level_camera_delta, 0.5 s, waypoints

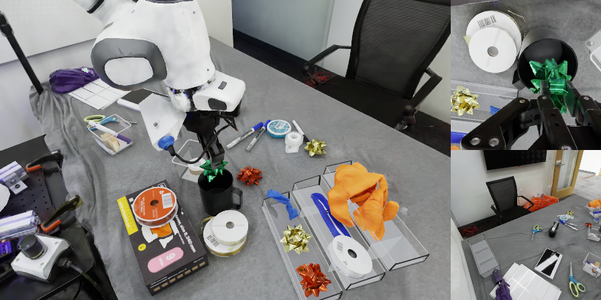R -50 445 455, 10 99 4, -37 0 93, 22. Camera 609, -4 67 74, 100 5 0

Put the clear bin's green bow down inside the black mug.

R498536501500500499478
